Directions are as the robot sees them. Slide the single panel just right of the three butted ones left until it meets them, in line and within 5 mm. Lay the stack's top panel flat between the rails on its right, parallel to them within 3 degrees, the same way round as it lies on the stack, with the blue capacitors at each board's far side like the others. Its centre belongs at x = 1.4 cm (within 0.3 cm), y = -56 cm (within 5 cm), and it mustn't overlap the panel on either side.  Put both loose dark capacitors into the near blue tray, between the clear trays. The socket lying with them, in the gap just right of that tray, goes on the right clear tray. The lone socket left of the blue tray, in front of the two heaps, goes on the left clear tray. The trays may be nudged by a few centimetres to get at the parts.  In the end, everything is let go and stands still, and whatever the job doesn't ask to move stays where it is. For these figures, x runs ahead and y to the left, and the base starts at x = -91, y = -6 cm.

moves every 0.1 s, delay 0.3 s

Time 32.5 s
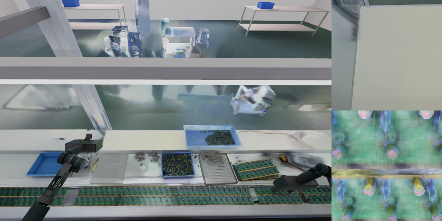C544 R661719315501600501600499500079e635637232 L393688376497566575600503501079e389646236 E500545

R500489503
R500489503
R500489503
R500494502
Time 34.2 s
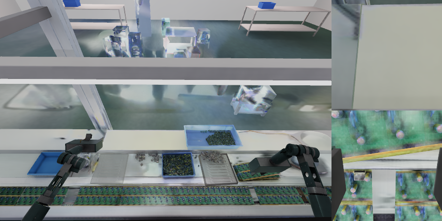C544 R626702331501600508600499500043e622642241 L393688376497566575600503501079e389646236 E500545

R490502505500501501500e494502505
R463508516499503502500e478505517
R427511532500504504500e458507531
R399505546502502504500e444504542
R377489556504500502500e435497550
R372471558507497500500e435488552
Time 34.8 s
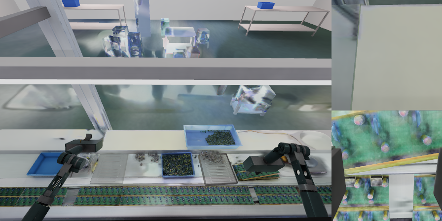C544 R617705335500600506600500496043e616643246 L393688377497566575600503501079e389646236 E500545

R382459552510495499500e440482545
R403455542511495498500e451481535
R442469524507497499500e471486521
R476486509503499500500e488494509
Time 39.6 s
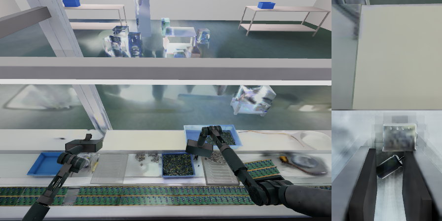C544 R550724364499600500597501476012e576629285 L392688376497566575600503501079e389646236 E500545

R500495500
R500489500
R500488500e508503498
R500488500e509502499
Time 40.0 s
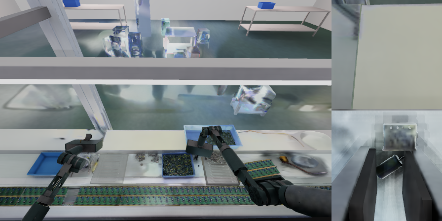C544 R550724364499600500597501476012e577629285 L392688376497566575600503501079e389646236 E500545

R502488501
R501488500
R501488500
R501488500
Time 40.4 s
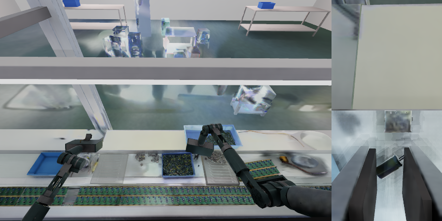C544 R549719364499600500597501476012e579630284 L392688376497566575600503501079e389646236 E500545

R500488500
R500489500
R501494500
hold
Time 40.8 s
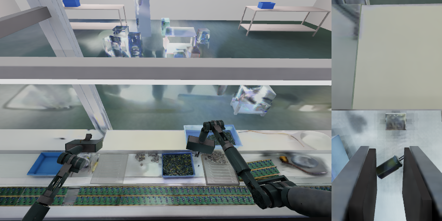C544 R550713364499600500597501476012e579630284 L392688376497566575600503501079e389646236 E500545

hold
hold
hold
R495500498
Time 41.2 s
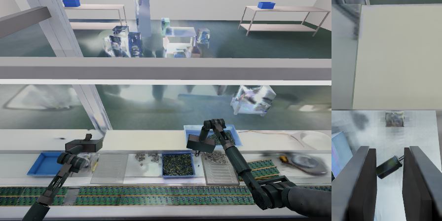C544 R550711364499600500597501476012e579631283 L392688376497566575600503501079e389646236 E500545

R490500496500502499490
R489500495
R487500494500502500490
R488500494
R488500494500502500490e501501499
R488500494e502501499
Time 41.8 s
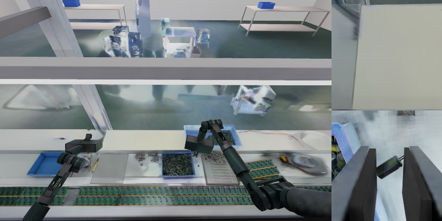C544 R546711362500600500596500473012e578631282 L392688376497566575600503501079e389646236 E500545

R488499495500502500490
R488500494
R488500494500502500490
R488501494
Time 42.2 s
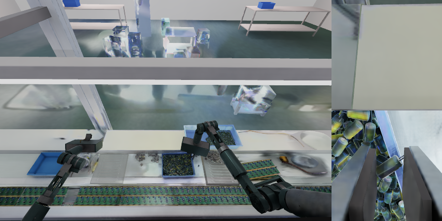C544 R541711359500600500595500470012e576631281 L392688376497566575600503501079e389646236 E500545

R488502494500502500490e501500500
R491506495e503499502
R494509497500502500490
R496511498
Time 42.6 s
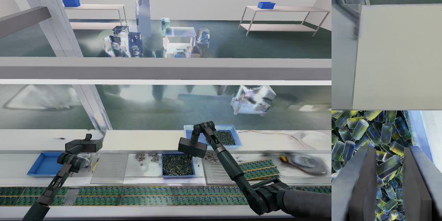C544 R536711357500600500595500468012e574631281 L392688376497566575600503501079e389646236 E500545

R498513499500502499490
R499507499500501500514
R499501499500500500506e505500502
hold
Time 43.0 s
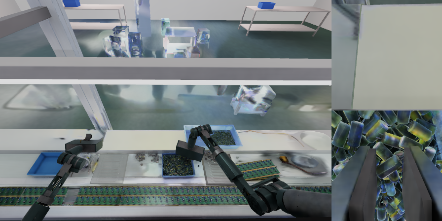C544 R534716355500600499594499465012e574631281 L392688376497566575600503501079e389646236 E500545

hold
hold
hold
hold
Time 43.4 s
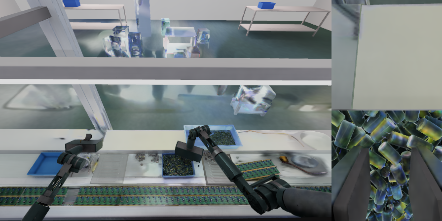C544 R533717355500600500593500464018e574631281 L392688376497566575600503501079e389646236 E500545

R501495500500501500500
R501490500
R503489499500502500500
R505490499
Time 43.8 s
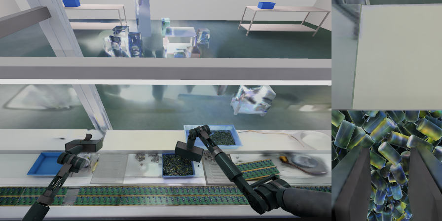C544 R533716355500600499593499464018e575631281 L392688376497566575600503501079e389646236 E500545

R509495498500502500500
R511499498e515505498
R512500497500502500500e516505498
R514500497
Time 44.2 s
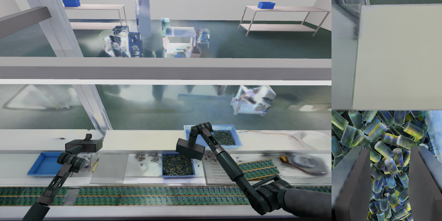C544 R535711355500600500592500462018e577632281 L392688376497566575600503501079e389646236 E500545

R513501497500502500500
R512501496
R508501497
R506501498500501500500
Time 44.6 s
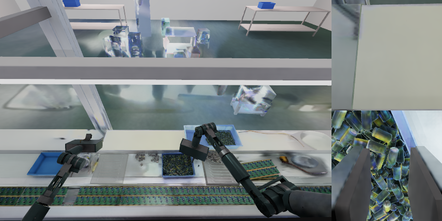C544 R539711354500600500591500460018e581633279 L392688376497566575600503501079e389646236 E500545

R508500498
R508500498500501500500
R507500498
R507500498500502500500
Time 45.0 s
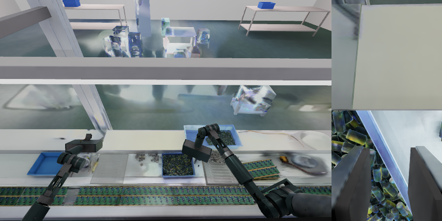C544 R543711353500600500591500458018e584635278 L392688376497566575600503501079e389646236 E500545

R507501499
R505501499
R507497498500501500500
R509494497500502500500
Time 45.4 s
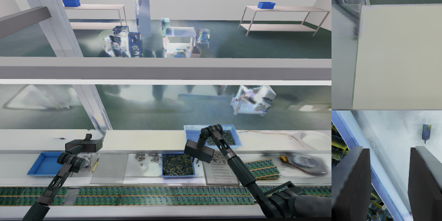C544 R546711352500600500590500456018e586636276 L392688376497566575600503501079e389646236 E500545

R511493497500503500500
R510494497500503500500
R506497499
hold
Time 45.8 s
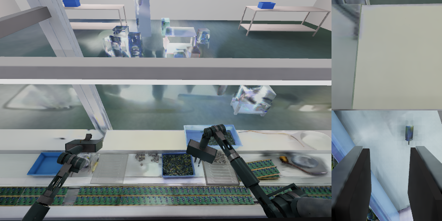C544 R549710351500600500589500455018e588636275 L392688376497566575600503501079e389646236 E500545

hold
hold
R500505499
R501510499
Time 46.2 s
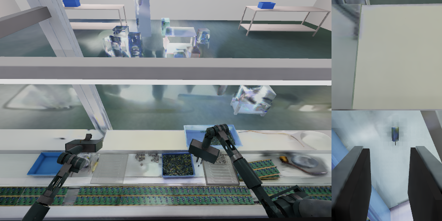C544 R551708351500600500588500453018e589637274 L392688376497566575600503501079e389646236 E500545

R502511499
R501511500
R500511500
R500511499
R501511499
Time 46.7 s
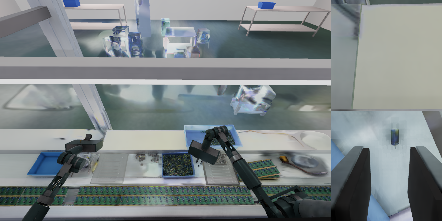C544 R551712351500600500588500452018e589637274 L392688376497566575600503501079e389646236 E500545

R501511500
R502511500
R503511500
R502510499
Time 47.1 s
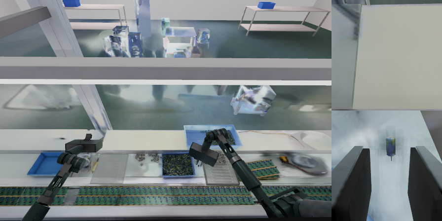C544 R552717351500600500588500452018e589637274 L392688376497566575600503501079e389646236 E500545

R501509499
R500509500
R500509500
R500505500500500500482
